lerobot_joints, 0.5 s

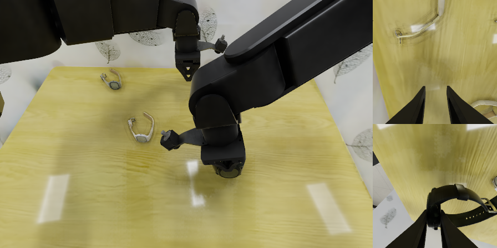R joints -97 12 118 -124 -109 -17 73, 319 -56 114, -29 -28 -92, 96 -9 -28, 18. L joints 83 -11 -103 59 86 -40 -72, 614 19 73, -10 -4 -99, -100 -2 10, 30. Torso joints 120. Base. Camera 219 24 443, 51 1 -86, 0 -100 -1
{"right_j1.pos": -97.1, "right_j2.pos": 11.5, "right_j3.pos": 117.9, "right_j4.pos": -124.2, "right_j5.pos": -108.8, "right_j6.pos": -17.1, "right_j7.pos": 73.4, "right_grip.pos": 18, "left_j1.pos": 83.3, "left_j2.pos": -11.0, "left_j3.pos": -102.9, "left_j4.pos": 59.3, "left_j5.pos": 85.7, "left_j6.pos": -40.1, "left_j7.pos": -72.2, "left_grip.pos": 30, "t1.pos": 120.0, "forward.pos": 0.0, "left.pos": 0.0, "turn_left.pos": 0.0}

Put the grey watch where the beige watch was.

{"right_j1.pos": -97.1, "right_j2.pos": 11.5, "right_j3.pos": 117.9, "right_j4.pos": -124.2, "right_j5.pos": -108.8, "right_j6.pos": -17.1, "right_j7.pos": 73.4, "right_grip.pos": 0, "left_j1.pos": 84.9, "left_j2.pos": -23.1, "left_j3.pos": -106.0, "left_j4.pos": 59.8, "left_j5.pos": 85.6, "left_j6.pos": -52.3, "left_j7.pos": -71.2, "left_grip.pos": 35, "t1.pos": 120.0, "forward.pos": 0.0, "left.pos": 0.0, "turn_left.pos": 0.0}
